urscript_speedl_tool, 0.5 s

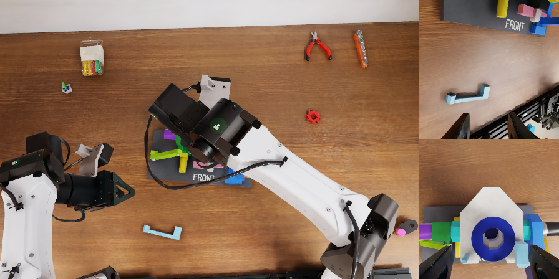R 9 663 291, 6 85 52, 100 -1 -10, 61. L -179 754 166, 61 79 10, 79 -62 6, 31. Camera 906, 1 93 36, 100 -1 0

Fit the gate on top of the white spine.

speedl(in_tool([-0.001, 0.001, 0.001, 0.00, 0.00, 0.00]), a=5) # right
rq_move(89) # right
speedl(in_tool([-0.097, 0.080, 0.056, 0.46, -0.36, 0.24]), a=5) # left
rq_move(173) # left
